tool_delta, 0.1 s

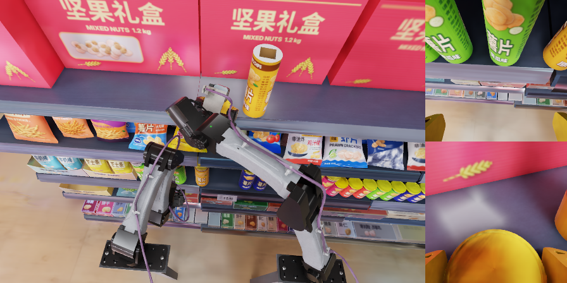R 37 548 492, 39 29 88, 91 2 -41, 71. L -166 1017 388, 0 73 68, 100 0 0, 83. Camera 1173, 2 84 55, 100 -2 0

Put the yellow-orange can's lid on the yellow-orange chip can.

R496501497499498495489 L500500500500500500501
